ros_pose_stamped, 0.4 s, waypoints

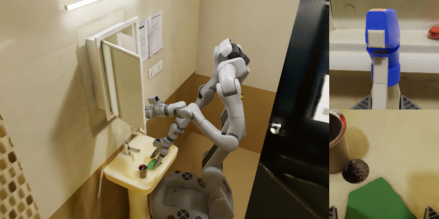R 442 3 -95, 49 19 -85, 37 -93 0, 99. L 537 115 444, 91 -28 -31, -30 -96 1, 31. Camera 142 1563 1474, 11 -82 -56, -99 -14 0
right_pose: {position: {x: 0.4421, y: 0.0025, z: -0.0949}, orientation: {x: -0.945, y: -0.182, z: -0.268, w: 0.049}}
right_gripper: {position: 0.0989}
left_pose: {position: {x: 0.5368, y: 0.1154, z: 0.4438}, orientation: {x: 0.801, y: -0.119, z: 0.579, w: 0.091}}
left_gripper: {position: 0.0305}

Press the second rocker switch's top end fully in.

right_pose: {position: {x: 0.4184, y: -0.0136, z: -0.0440}, orientation: {x: -0.944, y: -0.180, z: -0.271, w: 0.051}}
right_gripper: {position: 0.1004}
left_pose: {position: {x: 0.5303, y: 0.0942, z: 0.5075}, orientation: {x: 0.786, y: -0.198, z: 0.568, w: 0.145}}
left_gripper: {position: 0.0000}
